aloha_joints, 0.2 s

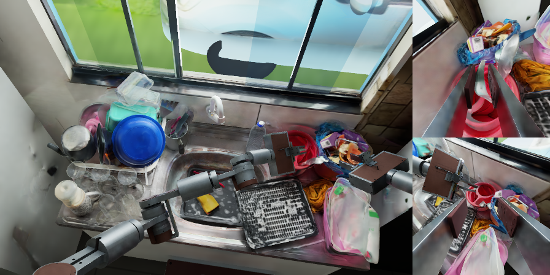R joints -36 24 58 -116 85 68 3, 538 -357 321, 58 49 -65, 64 -77 -1, 41. L joints -132 -112 153 -60 -18 31 15, 632 -236 190, 46 -79 -40, -86 -30 -41, 16. Camera -7 43 1299, 50 7 -86, 14 -99 0
[-2.302, -1.951, 2.671, -1.044, -0.321, 0.545, 0.270, 0.19, -0.634, 0.425, 1.008, -2.030, 1.492, 1.181, 0.045, 0.49]

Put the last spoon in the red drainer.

[-2.302, -1.951, 2.671, -1.044, -0.321, 0.545, 0.270, 0.04, -0.634, 0.425, 1.008, -2.030, 1.492, 1.181, 0.045, 0.50]
